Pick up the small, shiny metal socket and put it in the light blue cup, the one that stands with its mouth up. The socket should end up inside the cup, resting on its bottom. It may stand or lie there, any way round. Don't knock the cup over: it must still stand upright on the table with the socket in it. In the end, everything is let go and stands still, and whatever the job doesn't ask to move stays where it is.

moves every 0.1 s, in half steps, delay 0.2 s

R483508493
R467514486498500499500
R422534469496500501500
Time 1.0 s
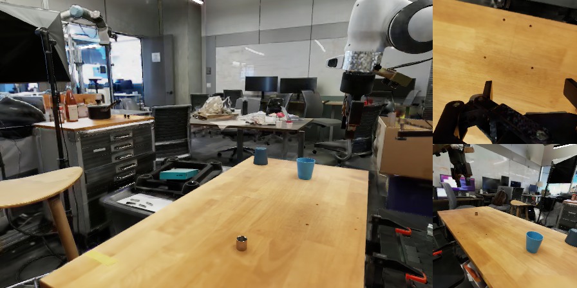C512 R592540436498599516469515406088e697451372

R380550453492502500500
R349566439490502499500
R331576436487502496500
R323584436485502496500
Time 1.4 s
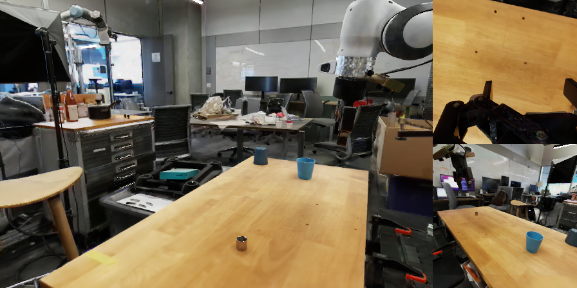C512 R581545431497599515470513406088e688446377

R318590437485502496500
R318596437485504496500
R321600436485504496500
R323604436485504496500
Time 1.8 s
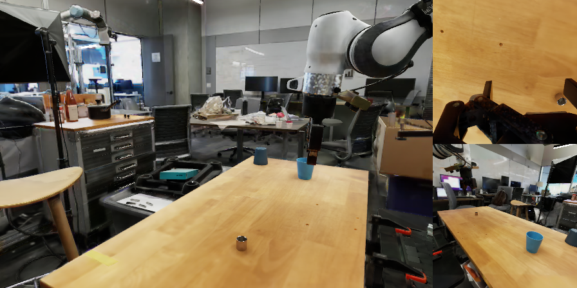C512 R558557421498599510470509405088e663440388

R326610441485502496500
R334618448488502497500
R341624452490502497500
R366624461494502498500
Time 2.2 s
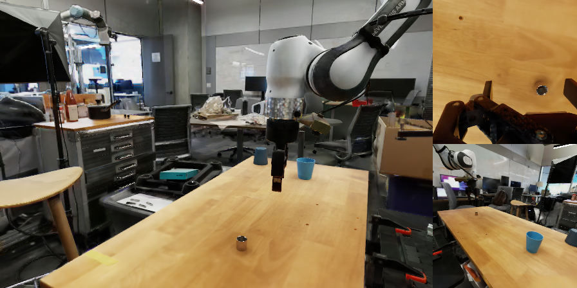C512 R536572411500600502470502405088e636443398

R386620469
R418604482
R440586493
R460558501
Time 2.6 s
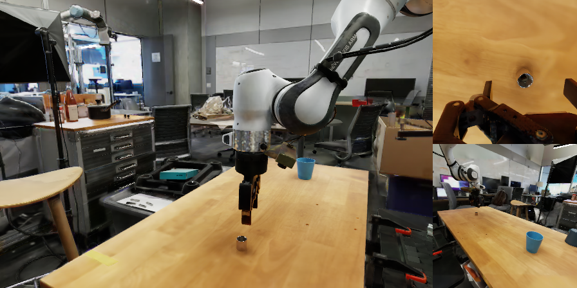C512 R520589405501600499470499405088e616452405

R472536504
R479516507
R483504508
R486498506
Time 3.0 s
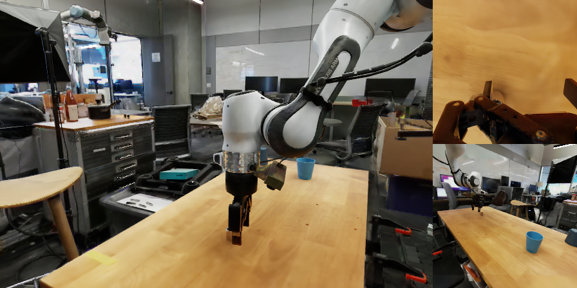C512 R517598404502600498470499405088e608458407

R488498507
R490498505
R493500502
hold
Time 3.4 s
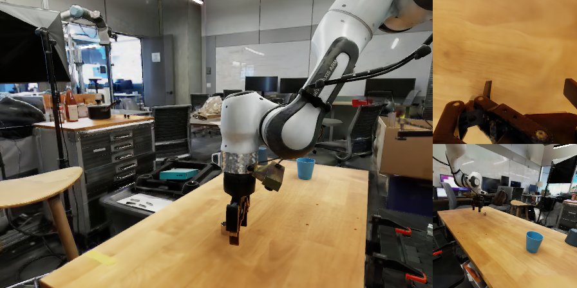C512 R516597405501600499469500405088e608459407

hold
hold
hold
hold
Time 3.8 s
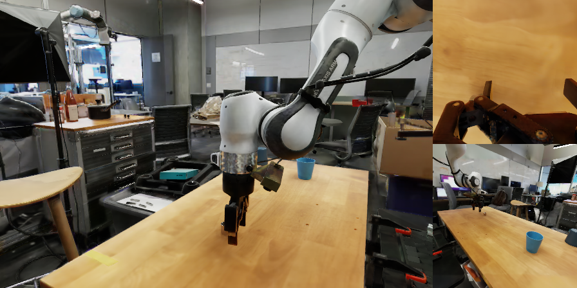C512 R515597405501600500469500405088e607459407

hold
R495494517
R489488536
R480486569
R475486595
R476490597
R481496586497498495500
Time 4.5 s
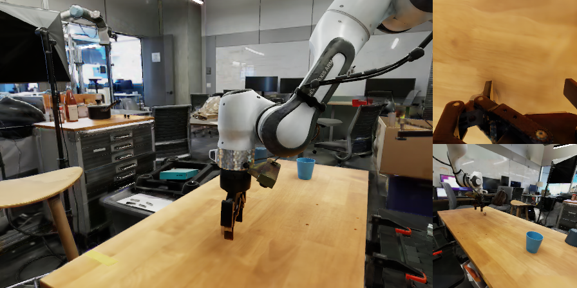C512 R512595412498600501468500405088e607459409

R488500555495496494500
R494500529495496494500
R501500511495496494500
R506498502496496493500
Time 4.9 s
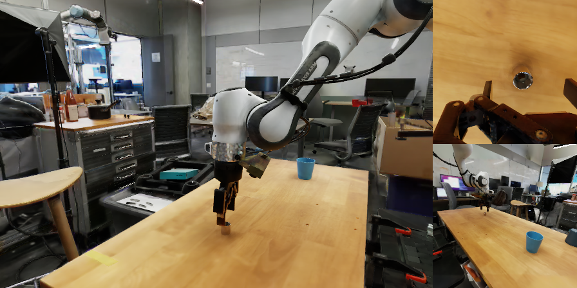C512 R508595424497600502467501406088e606461412

R509498498496496493500
R509496498496496493500
R509496496495496494500
R511496497495496494500
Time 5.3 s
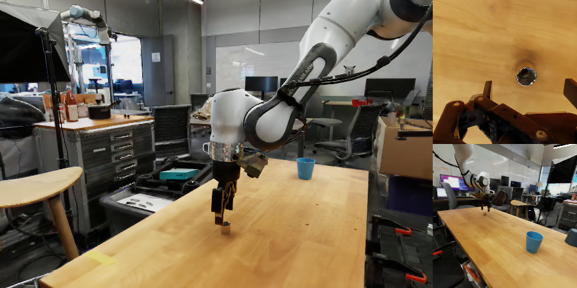C512 R508595425498600502467501406088e605462413

R509496496495498494500
R506498495
R503498497
hold
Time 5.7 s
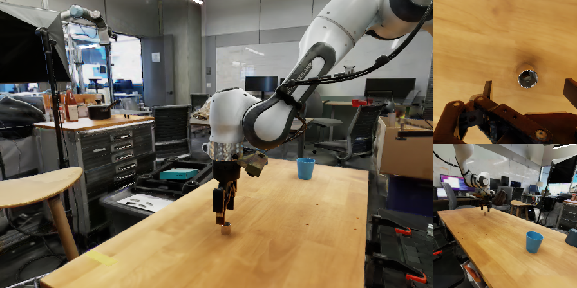C512 R509595425501600501469501405088e605462413

hold
hold
hold
hold
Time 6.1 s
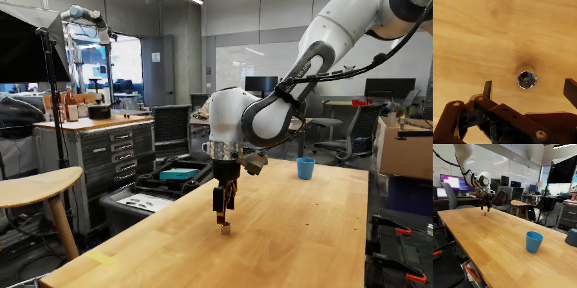C512 R509595425501600500469500405088e605462413

R501508498
R499514498
R499520498
R497522497
R494520498
R492518500
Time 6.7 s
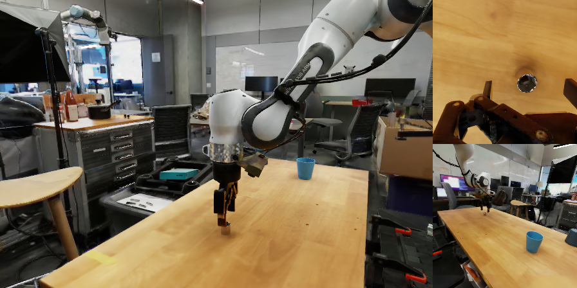C512 R510597424502600499469500405088e605463414

R489518501
R489514503503500505500
R487510502502500507500
R487506502504500507500
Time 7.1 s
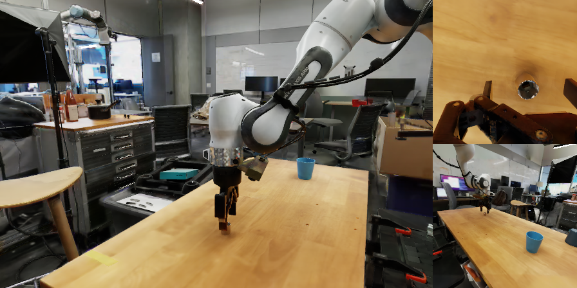C512 R511599424503600498469499405088e604464414

R487504502504500507500
R489502503505500506460
R489502503505500506460
R493502504503500505460
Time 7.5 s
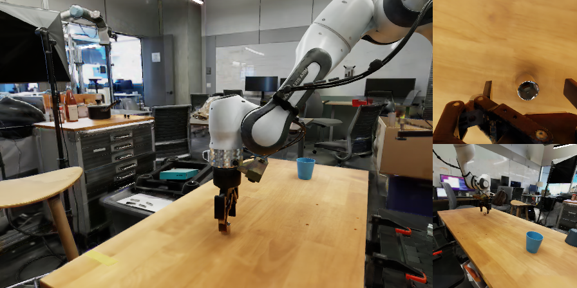C512 R510600424502600498469499405084e603464414

R497504503503500503460
R501502504504500501460
R503502503504500501460
R504500501502500501460
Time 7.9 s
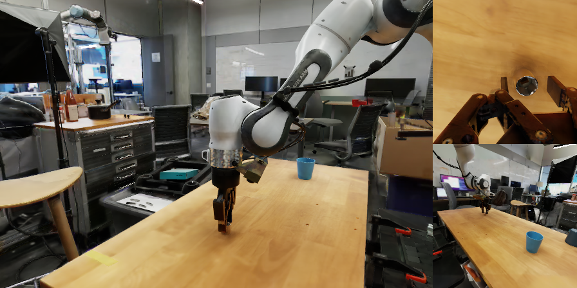C512 R508600424500600499469499405043e603465414

R504500499500502500468
R506500500501502498473
R506500500501500498473
R506500500501500498473
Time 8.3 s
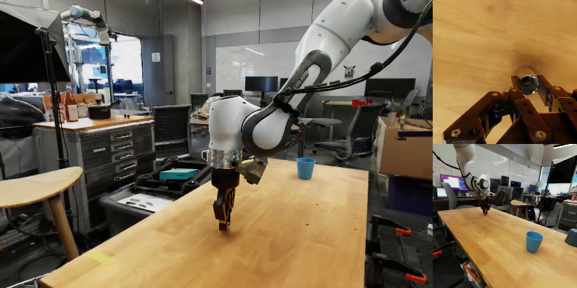C512 R508600424500600500469500405028e603465414

R506500500
R506500500
R506500500
R506500500
R506500500
R506500500
R506500500
R506500500
R506500500
R504500499
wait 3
R503486503
R505472504
R521442527
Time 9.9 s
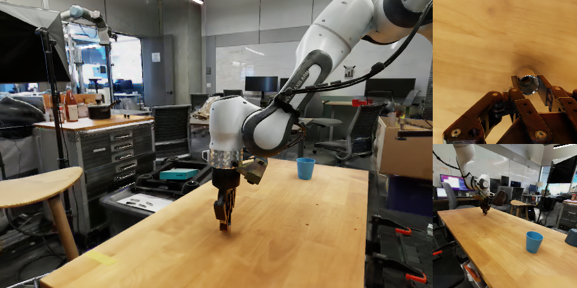C512 R509600424500600500469500405028e604464414

R532412549
R557396583
R579394608
R598408622496498505490
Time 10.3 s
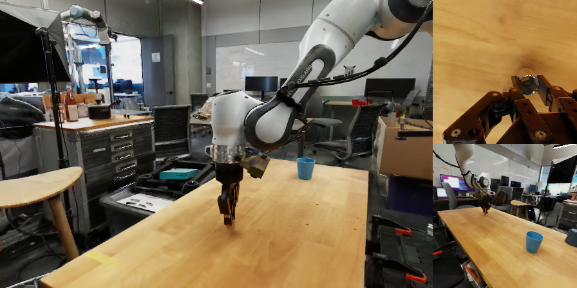C512 R513594430502600502468502405028e608460414

R605422626494498505490
R607438625494496505490
R606446624494496505490
R602454623496496505490
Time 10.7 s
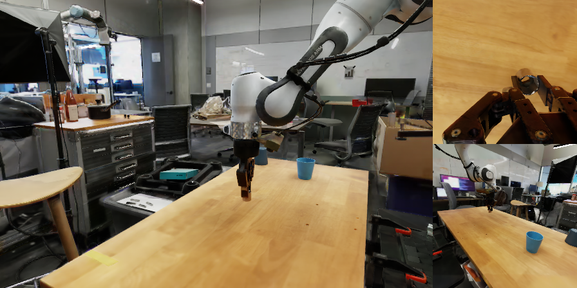C512 R530584451503600502467502406028e620452416

R599458625496496507490
R595462625496496507490
R594464627496496507490
R591468631498496508490
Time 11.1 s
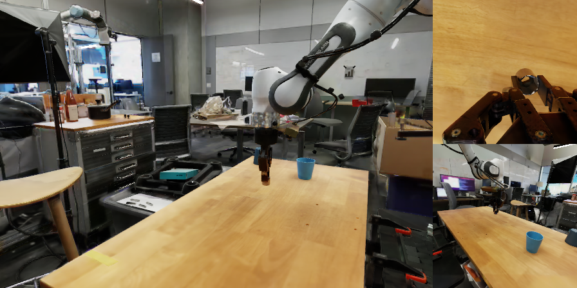C512 R548580471503600501467502406028e629448418

R591470633498496508490
R588474634498494508490
R588476636498494508490
R585478639498494508490
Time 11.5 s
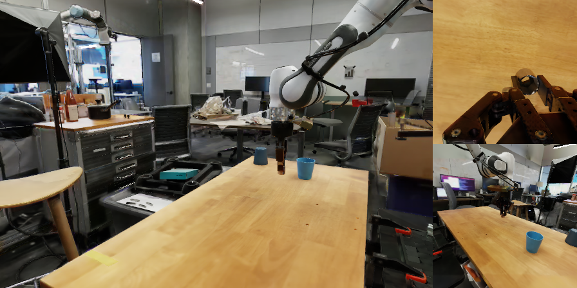C512 R566578492503600501467502406028e634447421

R579478644498496508490
R575484651498496508490
R573492657498496506490
R566498652498494506490
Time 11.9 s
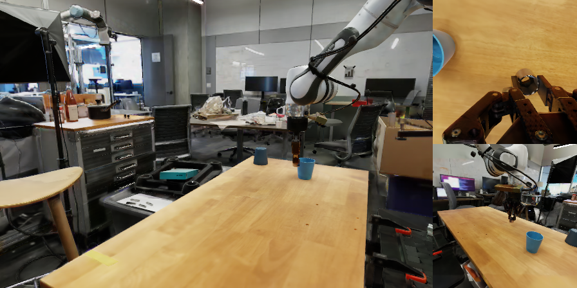C512 R584576510503600501467502406028e638448426

R559502648498494508490
R540502626498494508490
R526502610498496508490
R505500583498496508490
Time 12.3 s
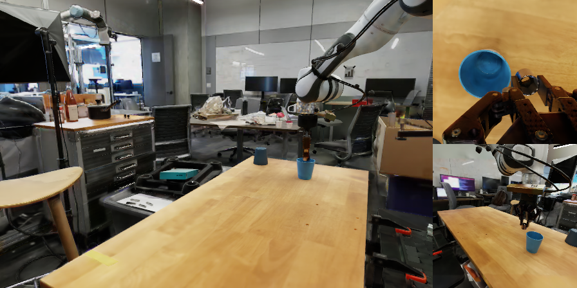C512 R599576528503600500467501406028e639451433

R492498564500494508490
R480496546500494508490
R477494537500496506490
R477492531500496506490
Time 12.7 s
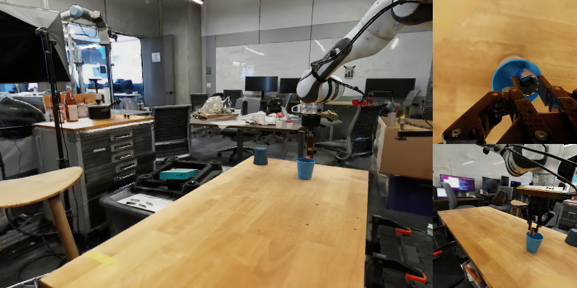C512 R603577535503600500467501406028e639454438

R477492531500496506490
R477492529500496506490
R477492529500496508490
R480494525500496506490
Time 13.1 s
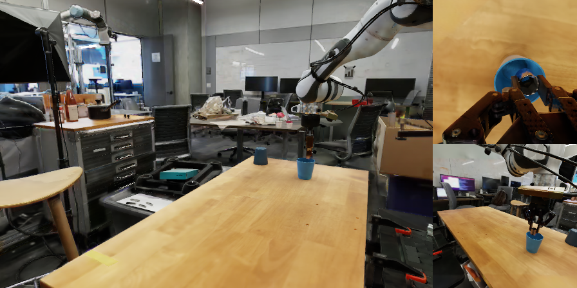C512 R603577536503600499467501405028e639454439

R486496521
R492498512
R496498505
hold
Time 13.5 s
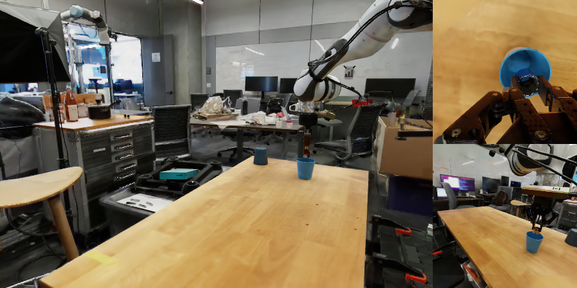C512 R600576539501600500469500405028e638456440

hold
R501498496
R501498496
R501498496
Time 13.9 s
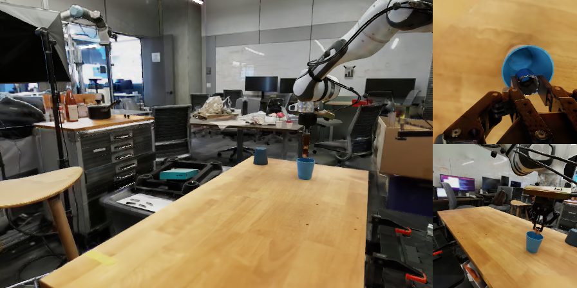C512 R600576540500600499469500405028e638456441

R501498496
R501498496
R501498496
R501498496
R501498496
R501498496
R501498496
R501498496
R501498496
R501498496
R503512490
R504524485
R504546487
R502558492
R499562504
R497556512506502502490
R494552515505502504490
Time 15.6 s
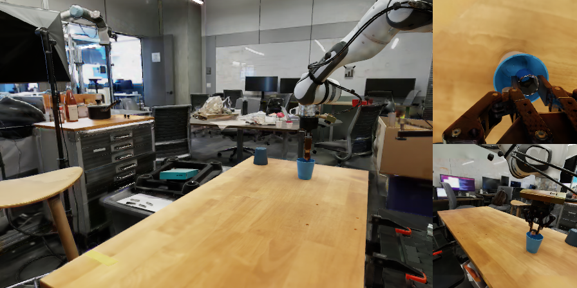C512 R601582536501600497469498405028e638457441

R493546517505502504490
R493542517505500504490
R494538519506500502490
R494536519506500502490
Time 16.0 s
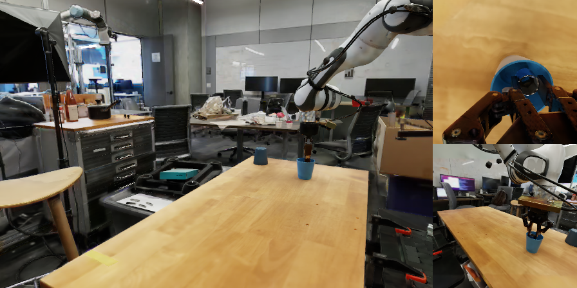C512 R601587536501600497469497405028e637458443

R494534519506500502490
R494534519506500502490
R493534519508500502490
R493528519508500502490
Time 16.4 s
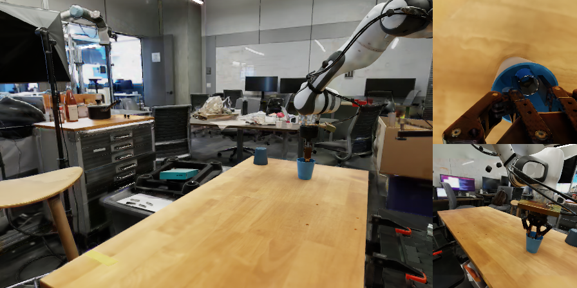C512 R602590536501600497469497405028e637459444

R493524517506500502490
R496518515
R496516515
R496516515506500502490
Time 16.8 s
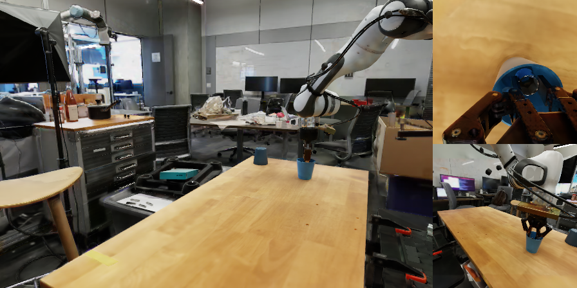C512 R601591536501600497469498405028e636460445

R496516515506500502490
R496514513
R497512510
R498506506
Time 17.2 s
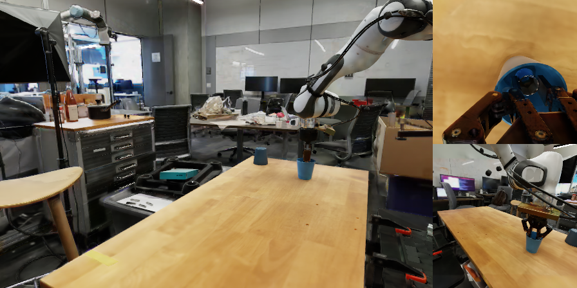C512 R601593537501600499469499405028e636461446

R499500504
R499496504
hold
hold
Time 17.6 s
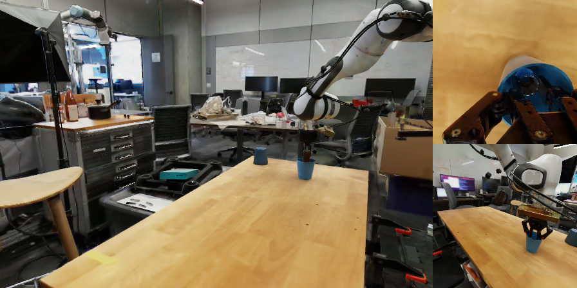C512 R601594538501600500469500405028e636461446

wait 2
R499498502500500500514
R500498500500500500505
R500500500500500500505
hold
R502504494
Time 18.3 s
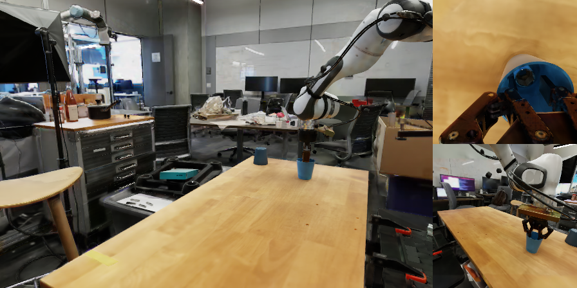C512 R600593538500600500469501405032e636461446

R502504494
R502504494
R501504496
R501502496
R501502496
R501500496
R501490496
R501480498
R501450498
R501420498
R501390496
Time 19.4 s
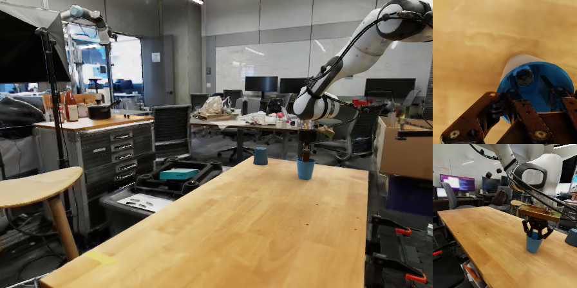C512 R600593538500600500469501405032e636460445

R504370495
R504374493498500499540
R506386493498500499540
R508418494497500497540
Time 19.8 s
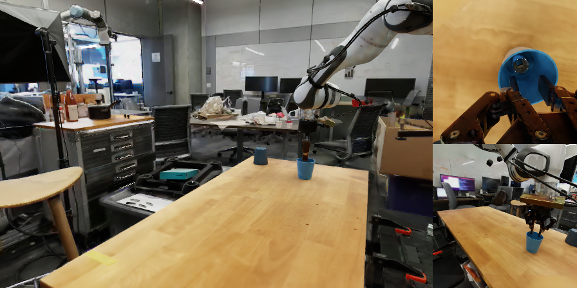C512 R600578539499600501469501405036e638456441

R509442496497500497540
R509466498497500497533
R508480500497500497523
R508486500499500498513
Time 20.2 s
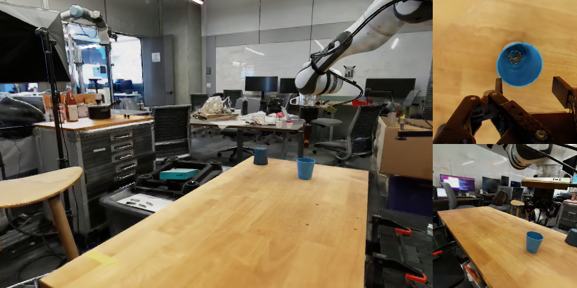C512 R600569538499600500469500405075e640453437

R508486500
R508486500
R508486500
R508486500
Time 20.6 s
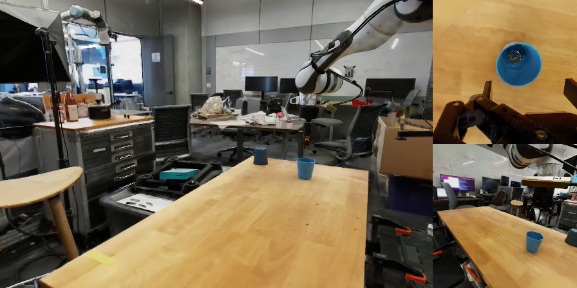C512 R600569538499600500469500405088e641452436

R506488502
R504492501
hold
hold
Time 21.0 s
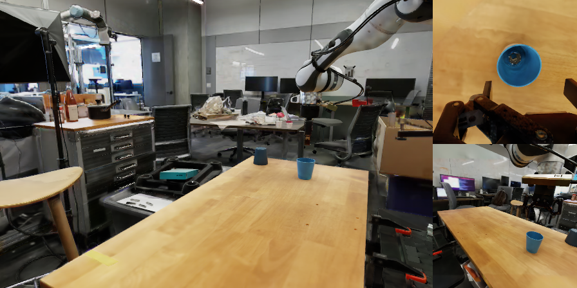C512 R600567538499600500468499405088e641452436

hold
hold
hold
hold
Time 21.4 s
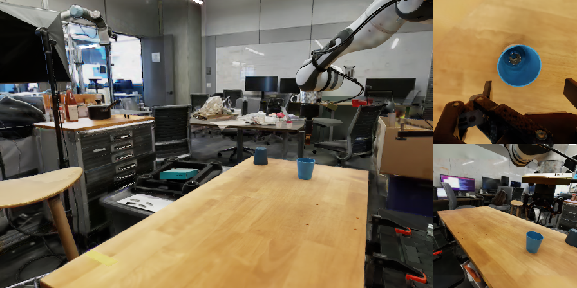C512 R601567538500600500469500405088e641452436

hold
hold
hold
hold
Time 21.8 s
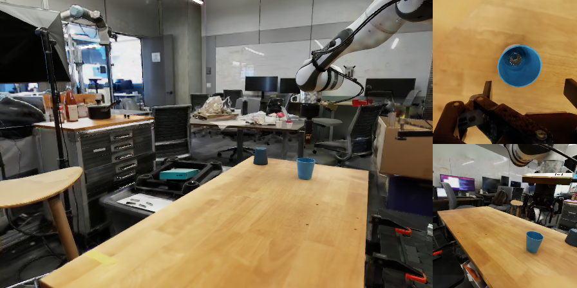C512 R601567538500600500469500405088e641452436

hold
hold
hold
hold
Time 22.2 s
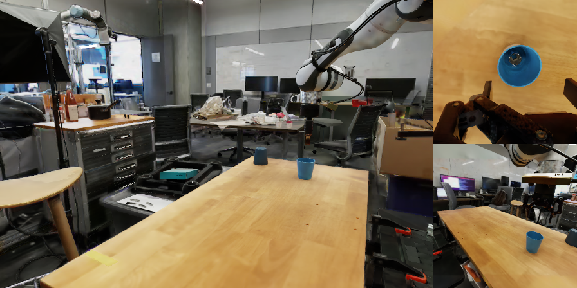C512 R601567538500600500469500405088e641452436

hold
hold
hold
hold
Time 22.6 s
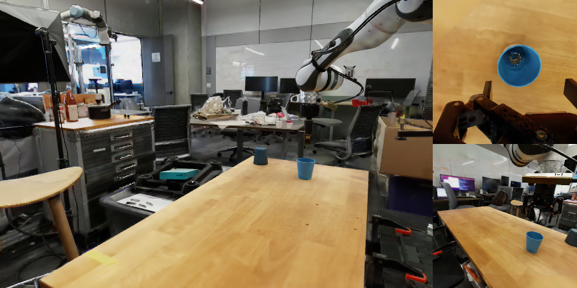C512 R601567538500600500469500405088e641452436

done
